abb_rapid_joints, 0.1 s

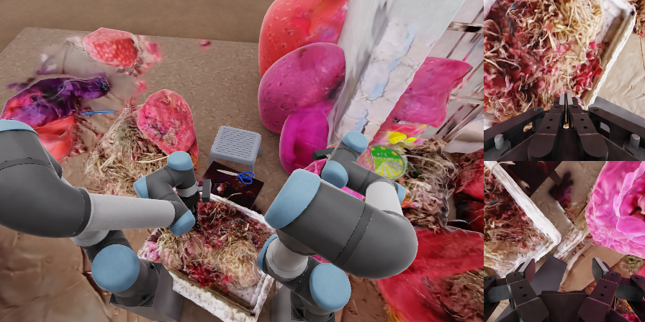R joints -209 -94 133 -121 -83 -56, 374 -325 688, -6 17 -98, 43 -88 -18, 70. L joints -227 -91 147 -140 -106 38, 244 136 619, -27 -12 -96, -96 -9 28, 1. Camera -171 -45 1630, 57 2 -82, 8 -100 3
T_ROB_R: MoveAbsJ [-209.5,-94.2,133.2,-121.0,-83.4,-55.9], vmax, fine, tool0;
T_ROB_R: g_MoveTo 70.2;
T_ROB_L: MoveAbsJ [-226.6,-91.1,147.2,-140.4,-106.3,38.1], vmax, fine, tool0;
T_ROB_L: g_MoveTo 1.1;

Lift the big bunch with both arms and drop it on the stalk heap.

T_ROB_R: MoveAbsJ [-205.4,-97.8,140.2,-121.1,-82.5,-73.4], vmax, fine, tool0;
T_ROB_R: g_MoveTo 70.4;
T_ROB_L: MoveAbsJ [-230.1,-80.0,149.9,-154.0,-107.6,38.1], vmax, fine, tool0;
T_ROB_L: g_MoveTo 0.0;
